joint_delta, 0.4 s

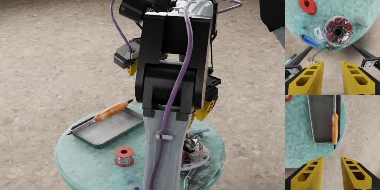R joints 23 124 113 -61 -5 -67, 450 -121 119, 25 21 -95, 97 0 26, 35. L joints -60 112 105 -79 2 -57, 185 -6 146, 0 -6 -100, -6 -100 6, 35. Camera -286 662 642, 60 -65 -48, -74 -68 0

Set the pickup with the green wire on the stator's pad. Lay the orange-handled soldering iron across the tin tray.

R499496498503501500501 L500492502497499500501
